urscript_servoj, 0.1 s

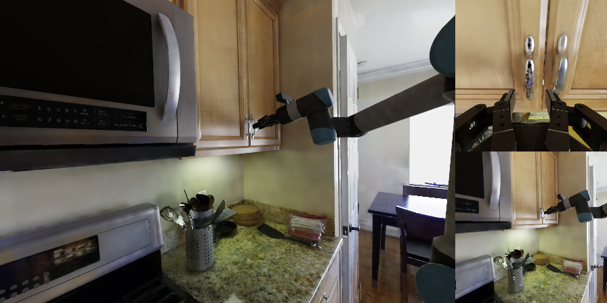R joints -213 -92 108 -177 -58 -10, 638 -102 600, 97 0 -26, 0 -100 0, 40. Camera 188 626 520, 66 -75 -4, -75 -66 -3
servoj([-3.7228, -1.6121, 1.8771, -3.0905, -1.0150, -0.1729])
rq_move(134)

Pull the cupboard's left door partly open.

servoj([-3.6800, -1.5347, 1.8023, -3.1046, -1.0554, -0.1561])
rq_move(135)
